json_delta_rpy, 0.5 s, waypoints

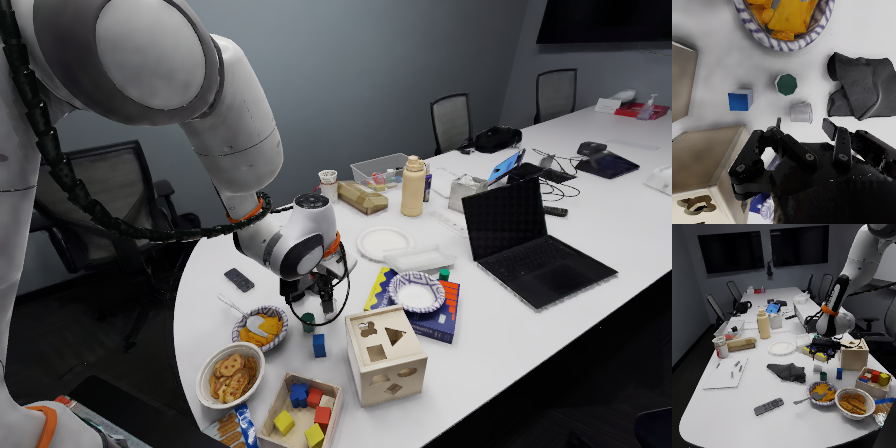R 511 -113 80, 13 6 -99, 86 49 14, 74. Camera 33 -380 683, 76 35 -55, 38 -92 -7

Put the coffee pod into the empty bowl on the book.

{"arm": {"position": {"x": 14.2, "y": 1.6, "z": -26.9}, "rotation": {"roll": 0.3, "pitch": 0.2, "yaw": 5.4}}}
